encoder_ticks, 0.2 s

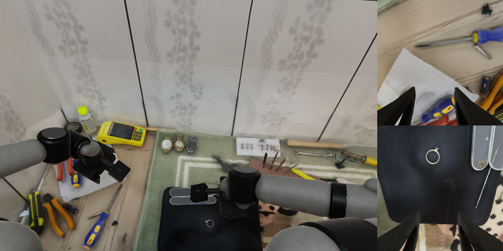R joints -53 61 -80 -136 -3 67 -48, 300 -148 87, 1 -2 -100, 100 -3 1, 42. L joints -56 69 -71 -116 -18 13 -65, 385 229 107, 1 0 -100, -90 44 -1, 44. Camera -8 -35 792, 66 1 -75, 3 -100 1
1448,2742,1138,505,2010,2807,1500,42,1412,2833,1245,729,1848,2191,1306,44

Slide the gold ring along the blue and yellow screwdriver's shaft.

1484,2689,1140,525,2010,2841,1526,43,1438,2784,1300,854,1803,2012,1288,45
